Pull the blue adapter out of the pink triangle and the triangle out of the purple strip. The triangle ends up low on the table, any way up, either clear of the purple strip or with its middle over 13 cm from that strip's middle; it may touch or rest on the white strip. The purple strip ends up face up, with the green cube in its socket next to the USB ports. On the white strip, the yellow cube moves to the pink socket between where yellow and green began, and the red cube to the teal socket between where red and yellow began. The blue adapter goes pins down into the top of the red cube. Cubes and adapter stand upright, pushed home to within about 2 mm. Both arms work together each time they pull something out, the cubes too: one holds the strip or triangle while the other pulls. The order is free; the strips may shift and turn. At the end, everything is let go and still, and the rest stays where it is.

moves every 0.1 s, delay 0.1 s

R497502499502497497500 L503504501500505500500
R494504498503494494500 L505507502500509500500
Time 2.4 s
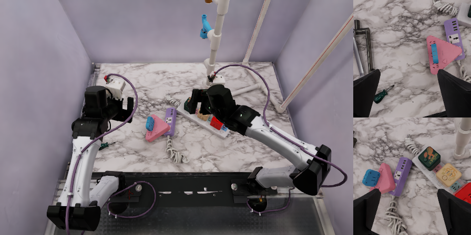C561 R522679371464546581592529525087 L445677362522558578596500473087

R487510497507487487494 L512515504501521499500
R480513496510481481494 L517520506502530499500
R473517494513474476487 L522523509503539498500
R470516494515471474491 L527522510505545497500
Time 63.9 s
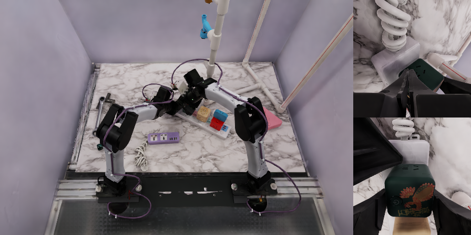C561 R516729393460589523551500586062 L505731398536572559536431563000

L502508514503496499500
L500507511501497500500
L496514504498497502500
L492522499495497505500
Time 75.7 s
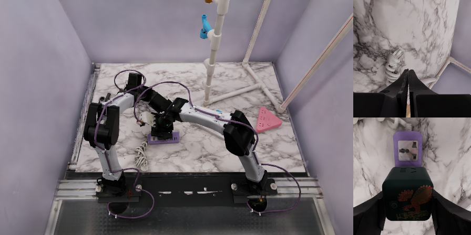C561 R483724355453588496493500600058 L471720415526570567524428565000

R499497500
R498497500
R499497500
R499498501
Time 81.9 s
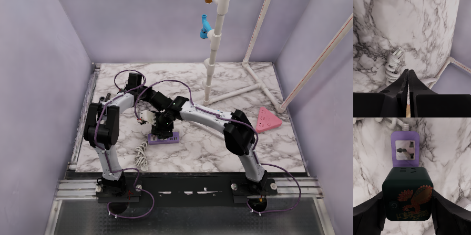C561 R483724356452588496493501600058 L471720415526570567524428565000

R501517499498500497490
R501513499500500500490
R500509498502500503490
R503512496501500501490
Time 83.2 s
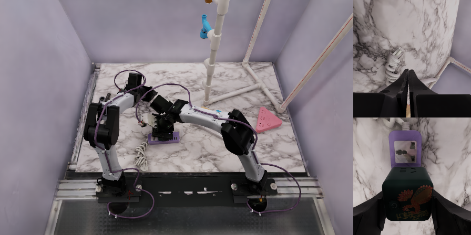C561 R483729355452588496493501600058 L471720415526570567524428565000

R506508497
R510517494497501495490
R514526491496501493490
R519532488495501490490
R522533487493501487490
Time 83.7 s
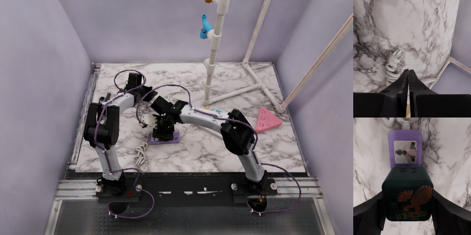C561 R484730355452588496493501600058 L471720415526570567524428565000

R524536485493500486490
R526538484492500484490
R526538484492500484490
R526538484492500484490
R517526490495500490490
R508515495497500495490
R503507498499500498490
R498500501500500500490
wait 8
R499500501500500500521
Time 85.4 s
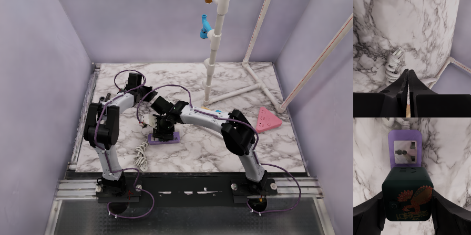C561 R484730355452587496493500600058 L471720415526570567524428565000

R499500501500500500521
R499500501500500500520
hold
R501495501
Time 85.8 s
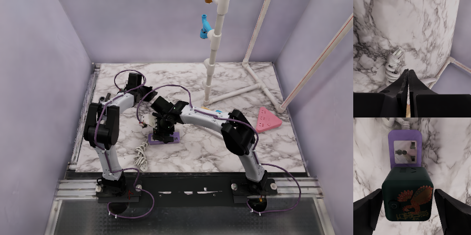C561 R484730355452587496493500600077 L471720415526570567524428565000

R502490501
R506476501
R508463502
R513451506501502501500
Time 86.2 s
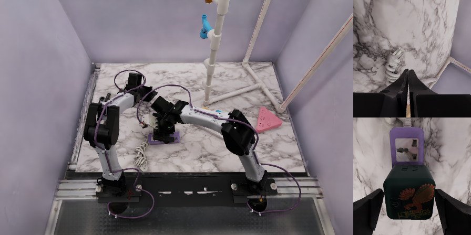C561 R485729354454588495493502600077 L471720415526570567524428565000

R519444509501504501500
R536445519501512498500 L506500497
R550447528501518495500 L511501494500501499500
R565458533500524491500 L524502488500502500500
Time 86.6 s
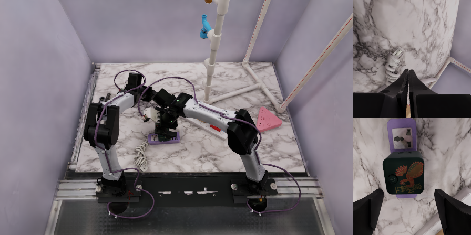C561 R491718359455589498501503600077 L471720415526570567524428565000

R574468535500528489500 L535503482500503500500
R581479531499529487500 L546505476500503499500
R583485528500529487500 L549505473500503499500
R578491524500525489500 L546502475501501499500
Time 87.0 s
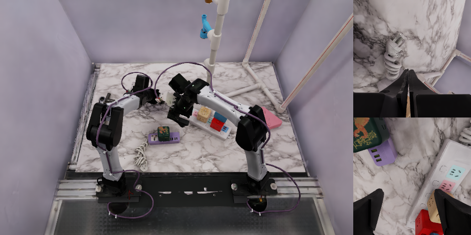C561 R512713372466594508529503596077 L484723409531571563529430565000

R572497522500522490500 L543498478502500499500
R555502522500514493500 L543497479503500499500
R541505522501509495500 L543498478503500499500
R526504517501503497500 L543499478502500499500
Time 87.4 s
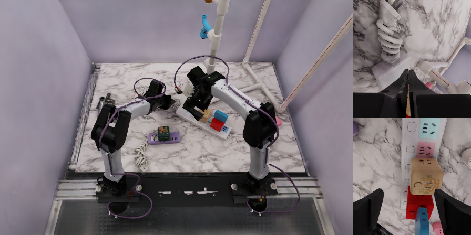C561 R531715380475596513548501588077 L499723402534571562532429563000

R517506513 L542501478502499499500
R508506507501498498500 L541503479502499499500
R504506505500498498500 L539504480502499500500
R502504503 L531505485
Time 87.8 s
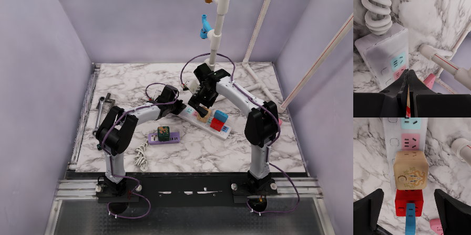C561 R535715382476596513550501587077 L513723394538570561534428561000

R502503503 L523507491501497500500
R502502503 L512507499500496500500
R502501503 L505505504501496500500
R501501502 L503502505501496500500
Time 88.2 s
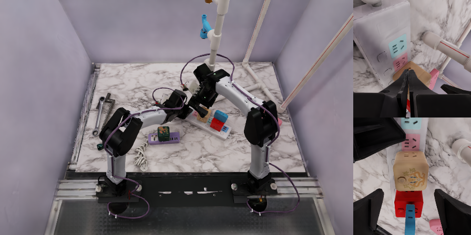C561 R535716382476596513549501587077 L518724390538570560535429561000

R501500502 L503501504501497500500
R501499502 L503501504501497499500
R501499502 L503502504
R500499501 L502503502
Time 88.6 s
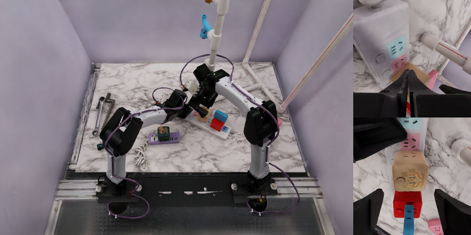C561 R535716383477596512548500588077 L518724391537570561534428561000

L502502501
L502499501
L501498501
hold
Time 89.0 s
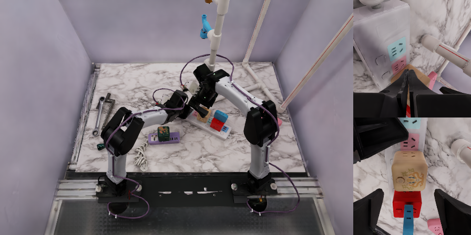C561 R535716383477597513548500588077 L519724391536570562533428561000

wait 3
L500505501
L501509501
L501515502
L501520501499500501500
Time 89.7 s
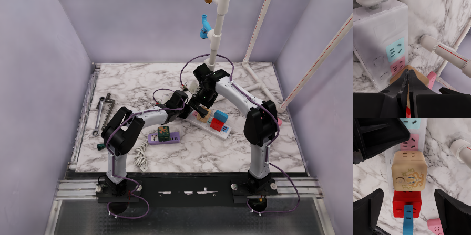C561 R535716383477596513548500588077 L519726392537569562532428561000

L501520501
L500520500
R501509500 L497518497497500502500
R501519500 L495517494496500503500
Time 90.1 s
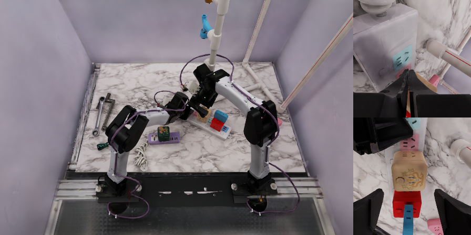C561 R535716383477596513548500588077 L520731393536570562533428561000

R502530499500501501500 L489523488493500506500
R504540496 L485531482491500508500
R504534497 L478541475487500512500
R501524500 L472551468484501515500
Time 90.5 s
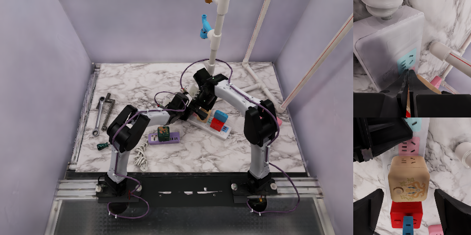C561 R536725382477597513549500587077 L520732393536571561533429562000

R499514501 L468558463481501518500
R500510499 L463565457479501521500
R501509496 L463564458479501520500
R503509494 L464563458479501520500
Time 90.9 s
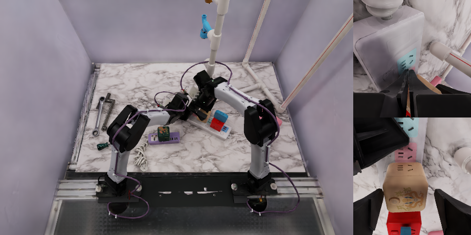C561 R535726384475596516549498587077 L520732393536571561533429562000

R503509493497500500500 L464563459480501520500
R503509493497500499500 L464563459480501520500
R503508493497500499500 L464563459480501520500
R501504496 L464563459480501520500
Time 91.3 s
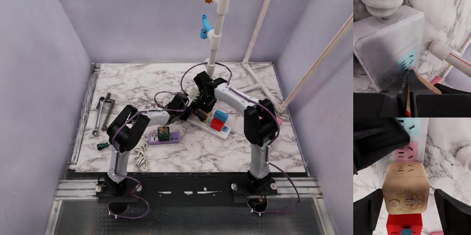C561 R536728383476596514549499587077 L520732393536571561533429562000

R500502497 L464563459479501520500
R500501498 L464563459480501520500
R499501498 L464563459480501520500
R500501498 L464563459480501520500
L464563459480501520500
L464563459479501520500
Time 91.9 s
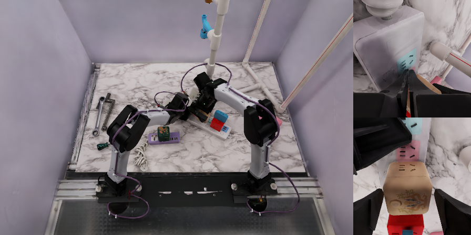C561 R536729383476596514549500587077 L520732393536571561533429562000

L464563458479501520500
L464563459480501520500
R500500500500500500460 L464563459480501520500
R500500500500500500460 L464563459480501520500
R500500500500501500460 L464563459480501520500
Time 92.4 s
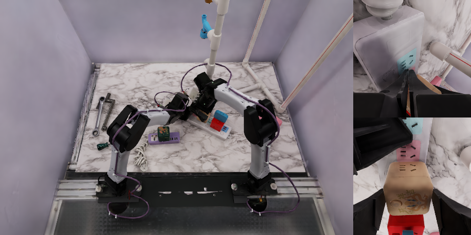C561 R536729383476596513549500587059 L520732393536571561533429562000

R500500500500501500460 L464563459480501520500
R500500500500500500460 L464563459480501520500
R500500500500500500460 L464563459480501520500
R499495501 L464563459480501520500
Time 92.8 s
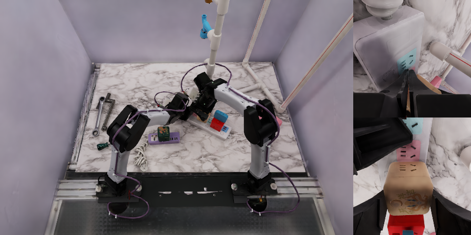C561 R536729383476596513549500587059 L520732393536571561533429562000

R499490501501500501490 L464563459480501520500
R499484502 L464563459480501520500
R498478503502500502490 L464563459479501520500
R497472504502500502490 L464563459480501520500
R497467505503500502490 L464563459480501520500
R497462506503500502490 L464563459480501520500
R497458506504500503490 L464563459480501520500
R496457507504500503490 L464563459479501520500
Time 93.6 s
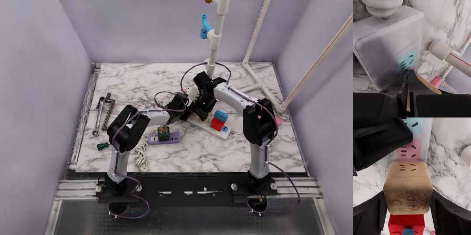C561 R536728383477597511549502587058 L520732393536570561533429562000

R496456506504500503490 L464563458479501520500
R495458506505499503490 L463564458479501520500
R496460505506499503490 L463564458479501520500
R497471504506499503490 L463563459480501520500
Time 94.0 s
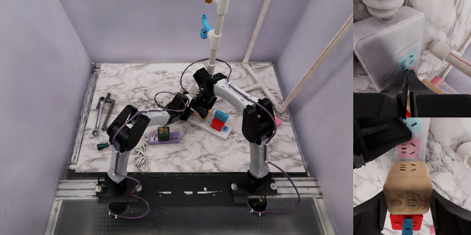C561 R535723384477597511550502587058 L520732393536570561533429562000

R499476502505500502490 L463563458479501520500
R499476503505500503490 L463563458479501520500
R498476503505500503490 L463563458479501520500
R498476504505500503490 L463563458479501520500
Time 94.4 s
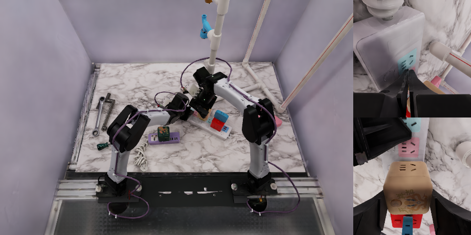C561 R536722383477597510550502587058 L520732393536570561533429562000

R497480504505500503490 L463563458479501520500
R499488503503500502490 L463563458480501520500
L463563458479501520500
R500506500 L463563458479501520500
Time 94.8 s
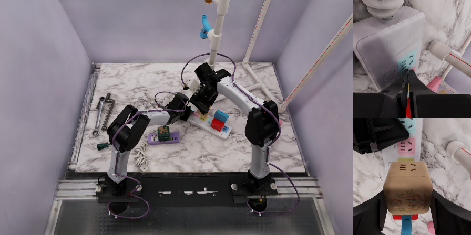C561 R535715384474595516550499587058 L520732393536570561533429562000

R500507500 L463563458479501520500
R499507500 L463563458479501520500
R500507500 L463563458479501520500
R499506500 L463563458480501520500
R500506500 L463563459480501520500
R500506500 L463563458479501520500
R500506500 L463563458479501520500
R500506500 L463563459480501520500
R500505500 L463563458479501520500
